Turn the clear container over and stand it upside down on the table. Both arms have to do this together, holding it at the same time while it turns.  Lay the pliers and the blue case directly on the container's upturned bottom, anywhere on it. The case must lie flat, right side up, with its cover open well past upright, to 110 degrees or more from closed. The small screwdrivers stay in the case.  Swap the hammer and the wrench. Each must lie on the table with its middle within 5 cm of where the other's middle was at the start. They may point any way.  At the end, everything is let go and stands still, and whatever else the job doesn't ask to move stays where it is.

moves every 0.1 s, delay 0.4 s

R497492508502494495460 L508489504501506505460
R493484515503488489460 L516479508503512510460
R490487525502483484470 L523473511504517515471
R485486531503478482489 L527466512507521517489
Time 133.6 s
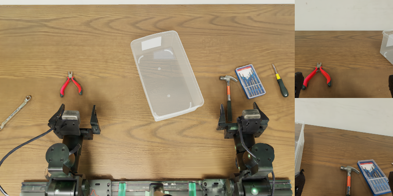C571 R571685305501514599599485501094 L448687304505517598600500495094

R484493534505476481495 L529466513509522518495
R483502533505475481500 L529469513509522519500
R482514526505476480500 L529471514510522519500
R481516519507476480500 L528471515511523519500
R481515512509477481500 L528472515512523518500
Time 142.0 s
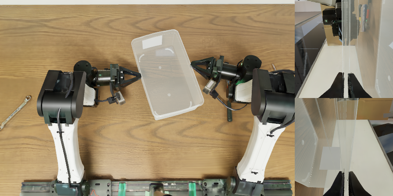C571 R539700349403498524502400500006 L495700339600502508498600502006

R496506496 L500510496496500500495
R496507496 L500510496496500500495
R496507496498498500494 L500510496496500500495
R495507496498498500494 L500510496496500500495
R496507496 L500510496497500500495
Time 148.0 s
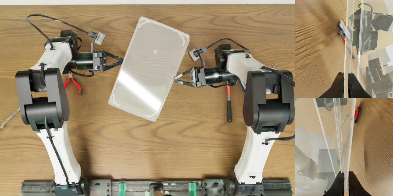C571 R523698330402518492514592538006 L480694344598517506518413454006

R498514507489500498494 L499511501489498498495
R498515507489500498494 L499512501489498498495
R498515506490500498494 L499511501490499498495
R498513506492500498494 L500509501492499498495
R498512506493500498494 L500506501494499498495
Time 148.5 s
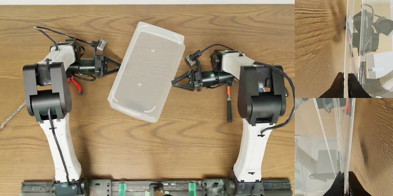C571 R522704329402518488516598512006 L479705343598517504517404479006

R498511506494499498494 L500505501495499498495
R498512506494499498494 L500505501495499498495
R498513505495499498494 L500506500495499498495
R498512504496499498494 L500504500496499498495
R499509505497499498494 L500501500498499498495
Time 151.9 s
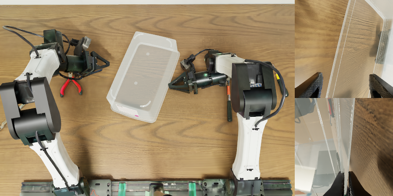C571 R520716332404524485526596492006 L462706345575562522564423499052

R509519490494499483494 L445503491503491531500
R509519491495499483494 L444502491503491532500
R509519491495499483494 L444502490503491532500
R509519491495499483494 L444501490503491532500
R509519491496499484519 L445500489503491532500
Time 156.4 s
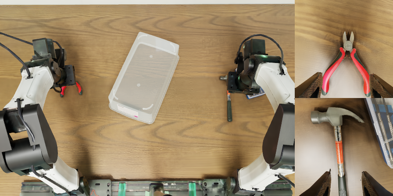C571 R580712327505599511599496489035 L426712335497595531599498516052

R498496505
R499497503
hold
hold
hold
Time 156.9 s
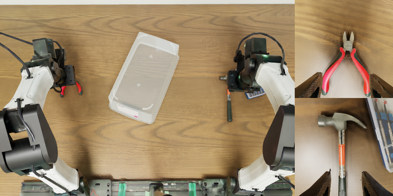C571 R579711329504599514600497494035 L426712335497595531599498516052

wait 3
R500510503
R500519505
R500525505
R499532498496501500500
R498536493493501501500
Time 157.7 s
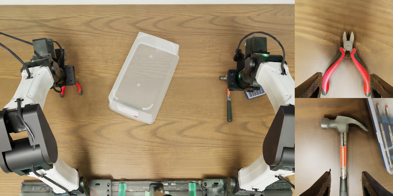C571 R579710330503599515600498495035 L426712335497595531599498516052

R498534489492501501500
R498532487492501501500
R497531487493500501500
R497531488493500501500
R497532487492501501500
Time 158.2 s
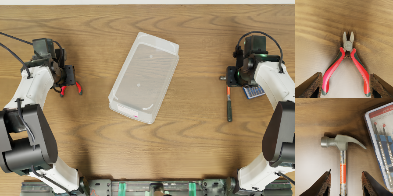C571 R579713335504598522600497494035 L426712335497595531599498516052

R497532487492501501500
R497529486492501501500
R498526485492501501500
R498524485492501501500
R497523485493501501500
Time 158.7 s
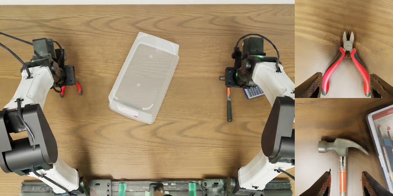C571 R580716336504598522600497494035 L426712335497595531599498516052

R497523485493500501500
R497523485493500501500
R498519488494501500500
R499510494496501500500
R500503498
hold
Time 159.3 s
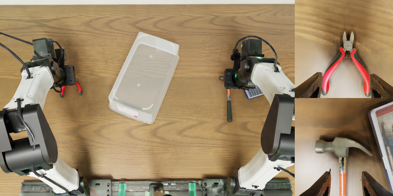C571 R579720335503598519600498494035 L426712335497595531599498516052

hold
hold
R501500500500500500464
R501500500500500500464
R500500500500500500486
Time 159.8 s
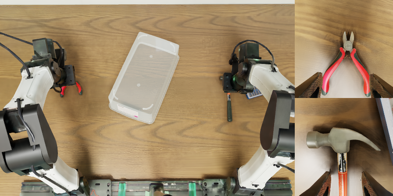C571 R579723333503599515600498493035 L426712335497595531599498516052

R500500500500499499491
R500500500500499500491
R501500500500500499491
R499487500
R498474499
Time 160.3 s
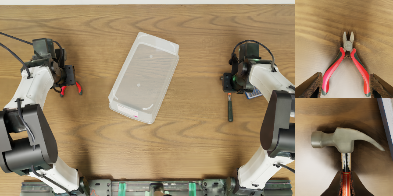C571 R579723333503599515600498493009 L426712335497595531599498516052

R486472494501503499491
R474471495505505499491
R470471497508506499491
R468478488506508500491
R468484483504510500491
R467486481503510500491
R466485482504511500491
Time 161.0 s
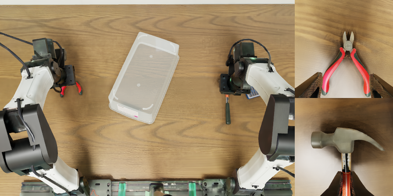C571 R574719329503599511600497492009 L426712335497595531599498516052

R466484482504512500491
R467485483504512500491
R480487490504510500491
R485492492504509500491
R487496493504508499491
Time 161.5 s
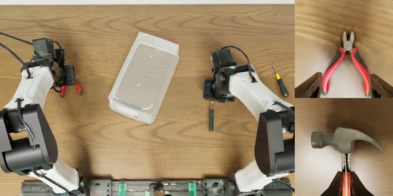C571 R559717321505599511599497486009 L426712335497595531599498516052

R488496494504506499491
R492498499505505500491
R498501503505504500491
R500503503505502500491
R500503502504501500491
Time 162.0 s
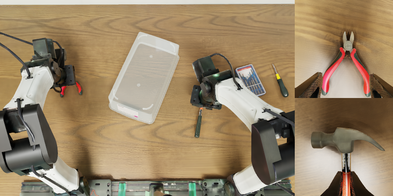C571 R549717315507599510597496477009 L426712335497595531599498516052

R500504501
R500504501
R500505501
R500506501
R500504501
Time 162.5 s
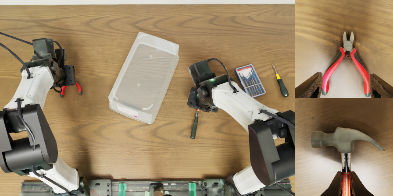C571 R548720315506599512597497474009 L426712335497595531599498516052

R500502501
hold
hold
hold
R500499501501500499537
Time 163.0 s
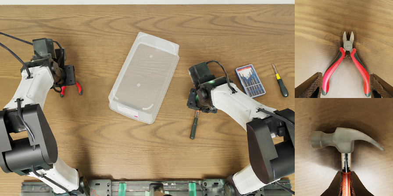C571 R548722315506599513597498474009 L426712335497595531599498516052

R500499500501500499537
R500499500501500499525
hold
hold
hold
hold
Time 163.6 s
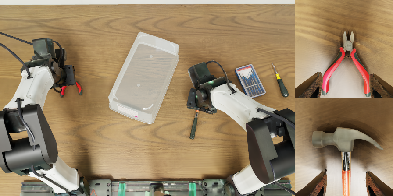C571 R548722315507599514597497474044 L426712335497595531599498516052

R500490500
R500480500
R500468502
R497457510504500502500
R504459518508497503540
R515467520509494503540
R529479518508490502528
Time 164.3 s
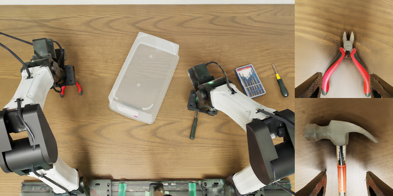C571 R549721312509599510596494474045 L426712335497595531599498516052

R538485518508487501509
R537489516508485501500
R537493511506482501500
R538495511506481501500
R536494511507481502500
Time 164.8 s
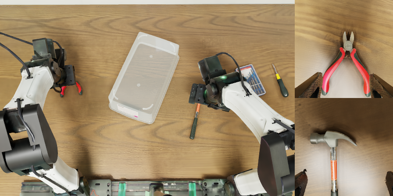C571 R555711317507598518597497477090 L426712335497595531599498516052

R536494511507480502500
R535493512508480502500
R534493512508480502500
R533494512508480502500
R533495514508480502500
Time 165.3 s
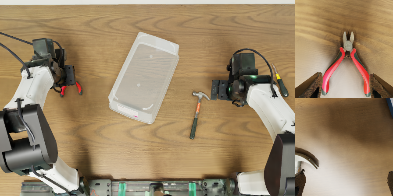C571 R573710323505596527599498490092 L426712335497595531599498516052

R531496517508480502500
R521494517507484502500
R517491518508485502500
R516490517508487502500
R518491516507489502500
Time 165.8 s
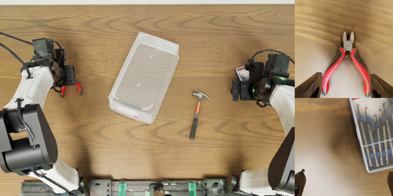C571 R588710325499594534600499505092 L426712335497595531599498516052

R516492515507490502500
R513492514506491502500
R511492512506493502500
R510492511506494502500
R510493511505494502500
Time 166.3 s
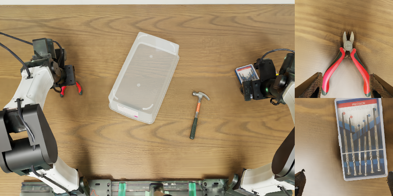C571 R597710329493592538598499519092 L426712335497595531599498516052

R512493512505494502500
R511493511505495502500
R507493509504496502500
R504493508504497502500
R503493507503497502500
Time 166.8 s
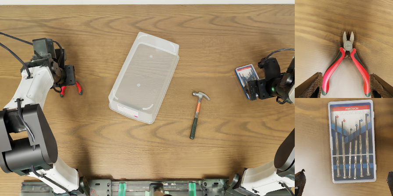C571 R601710330491591540597499525092 L426712335497595531599498516052

R503494507503498503500
R503494507503498503500
R502495505503498502500
R500497502
hold
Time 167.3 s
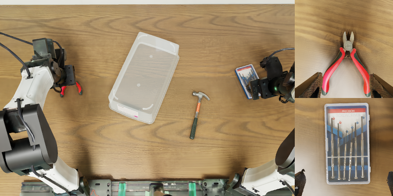C571 R602710332490591541596498527092 L426712335497595531599498516052

hold
hold
hold
hold
R499510506 L500510506
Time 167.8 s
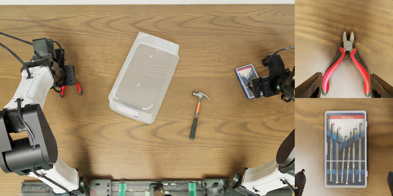C571 R603708333487589544596499529092 L426712335497595531599498516052

R498519510 L501518510
R497523513 L502525510
R495521510 L504530506496500499500
R493517508 L504528504495500499500
R493513506 L504522503496500499500
R493512505 L503519504
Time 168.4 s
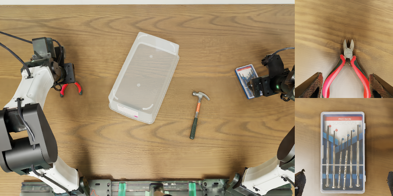C571 R604711335487589544596499529092 L426712338496594535599498515052

R494511504 L503516505
R494512504 L503517505
R494512504 L503517505
R494512504 L504517505
R494511503 L504516505
